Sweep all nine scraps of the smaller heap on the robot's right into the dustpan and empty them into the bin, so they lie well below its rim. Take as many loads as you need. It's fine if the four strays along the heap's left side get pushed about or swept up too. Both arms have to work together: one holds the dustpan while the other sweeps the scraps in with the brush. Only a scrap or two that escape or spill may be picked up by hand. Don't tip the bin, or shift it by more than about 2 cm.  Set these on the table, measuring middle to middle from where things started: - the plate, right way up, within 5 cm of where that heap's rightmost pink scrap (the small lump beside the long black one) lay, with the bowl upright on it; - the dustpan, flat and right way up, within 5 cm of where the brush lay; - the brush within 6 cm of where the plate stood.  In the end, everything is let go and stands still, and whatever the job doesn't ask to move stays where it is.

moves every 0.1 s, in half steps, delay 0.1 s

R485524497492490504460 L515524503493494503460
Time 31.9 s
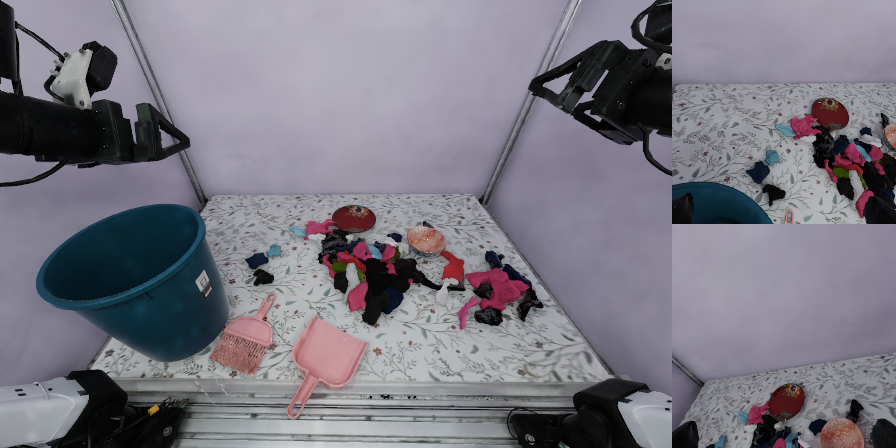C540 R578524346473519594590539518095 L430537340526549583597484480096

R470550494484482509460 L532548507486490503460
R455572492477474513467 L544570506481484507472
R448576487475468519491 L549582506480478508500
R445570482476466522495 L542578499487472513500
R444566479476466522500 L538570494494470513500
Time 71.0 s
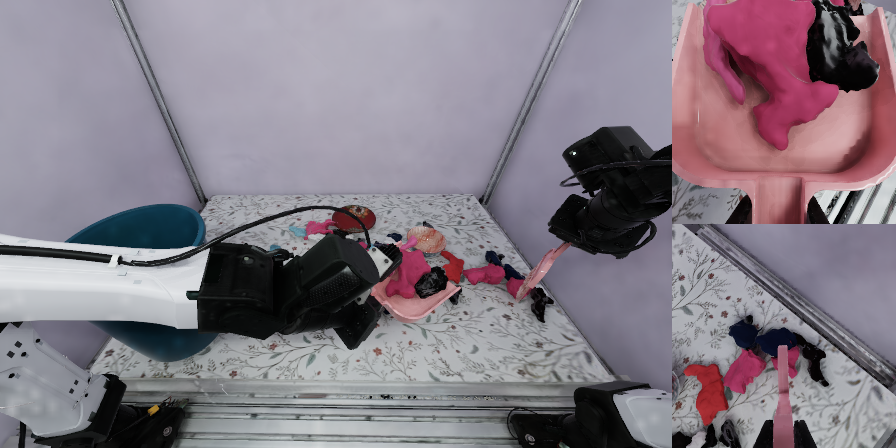C540 R611584335540580544565509424008 L513595307559568543558501419026

R540482534517564500493 L450452524491498492490
R541484532514564500493 L448454523491498492490
R544486527513566499493 L448456523493498493490
R545490518510566499493 L448458520494500491490
R549492513508566498493 L448460520494498491490
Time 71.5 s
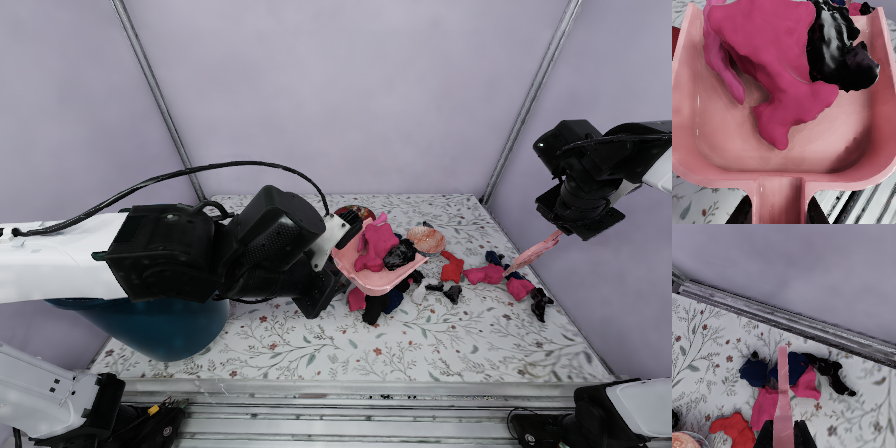C540 R614584345552578536535519408008 L499583312558568545562499422026

R548492511506566499493 L447460522494498491490
R548492511506564499493 L446464519494496491490
R548492508504564498493 L446464519493496493490
R545502504504564498493 L446466519496496492490
R545510501502564497493 L446466519496496492490
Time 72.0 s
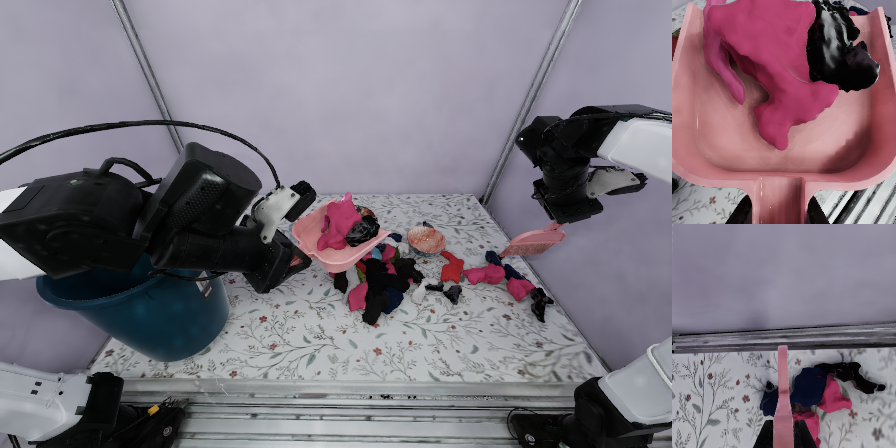C540 R620584353559578521498527404008 L483575315556568547567497425026

R537534488499548497493 L446462519497494491490
R530554477498534496493 L444462518497494491490
R523556470496520495493 L446462516498492492490
R518554473496512495493 L444460518499492490490
R517532482500506493493 L446460516499490490490
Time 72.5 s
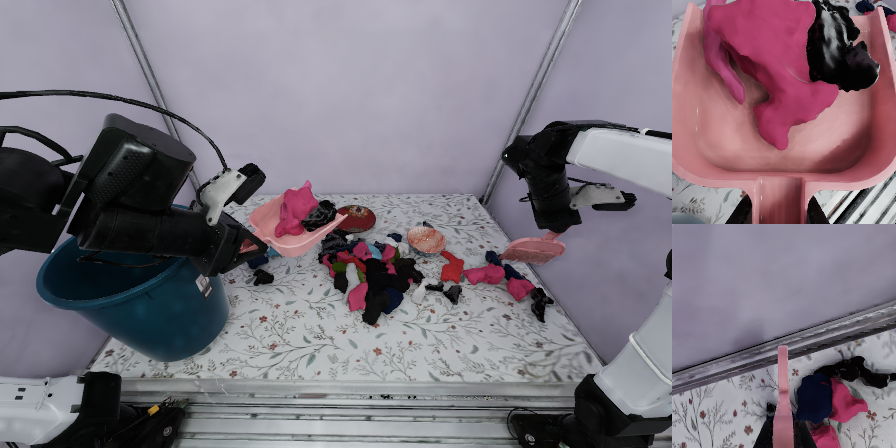C540 R623595354562578507476528407008 L466570318551569551573497431026

R516522487500504493493 L444456518501488488490
R517522485499504494493 L444458515502486489490
R516530484493502496493 L444460515502484489490
R514540483491502496493 L442466514504482491490
R512546482488502497493 L442466514504482491490
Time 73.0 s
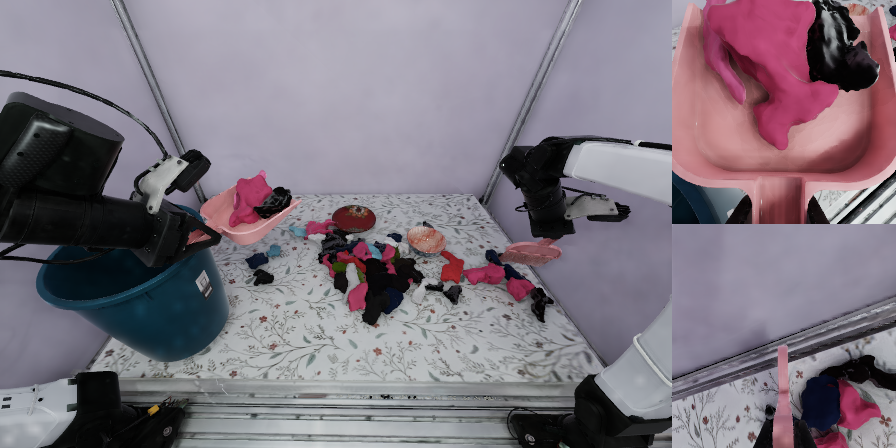C540 R623599354563577511474534410008 L448565318543569558581498442026

R511540481485502497493 L441470513504478491490
R510538478484500499493 L441472513504476491490
R508530474468500505493 L441478509502474489490
R508524470453500509493 L440482508502470489490
R508522467438498514493 L440488503501466488490
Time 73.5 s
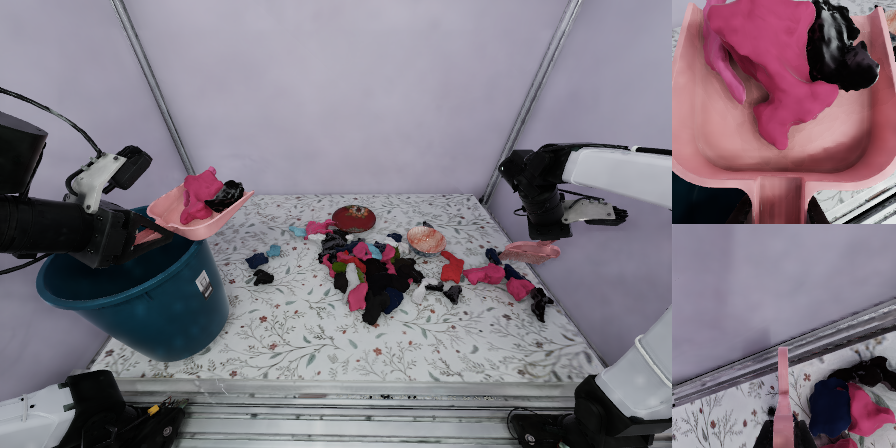C540 R624600356565575513474538411008 L430563317532569565590499457026

R507522461428498517493 L440494500498462484490
R499524441426496518493 L450502500492456480490
R490526426427496519493 L458508501485452476490
R479528406437494515493 L483512500478456468490
R476508407453494512493 L501512506472456462490
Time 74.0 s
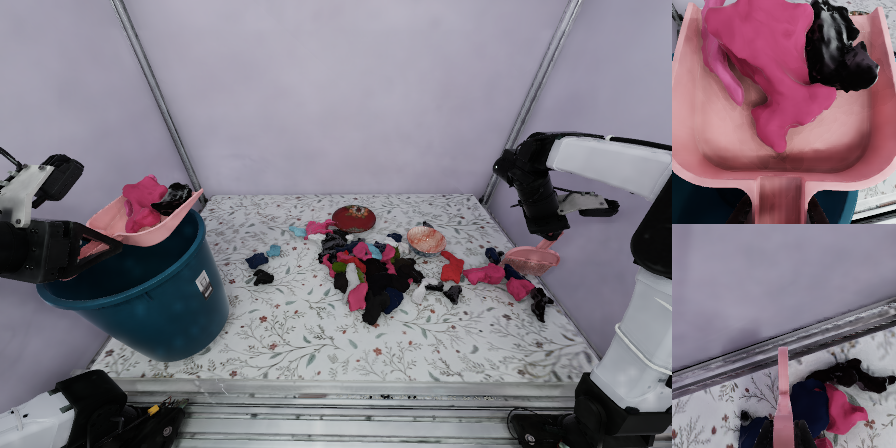C540 R624603355561579494472515405008 L415564310519570569598493480026

R475494408468496508493 L512502508475456454490
R470494405473496508493 L525494510476458450490
R472466409485496504493 L530488516480458448490
R478436415499498502493 L532486521481456446490
R484414417508500498493 L533484527484454446490
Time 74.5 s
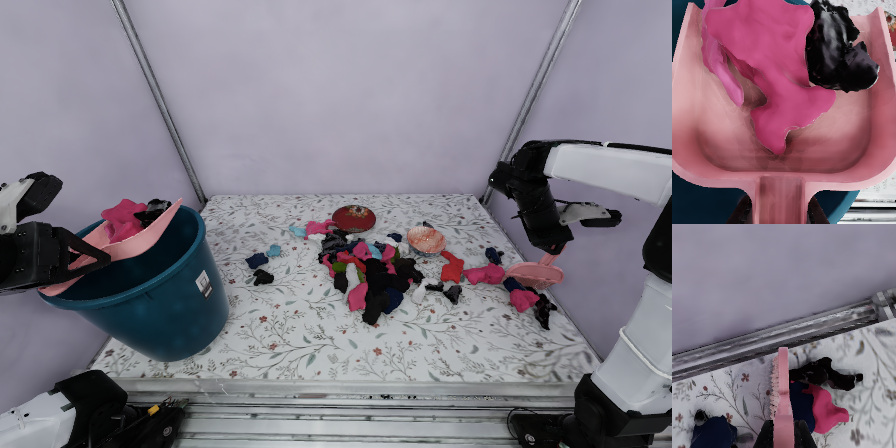C540 R620603346560580490474507404008 L412567306516577562597475507026

R490402418515502496493 L532482531486452445490
R493404418512496496493 L534478535488454446490
R496410420509490494493 L533476537489454444490
R501436433499476497493 L534474539489454444490
R504460447490462501493 L535474541489454444490
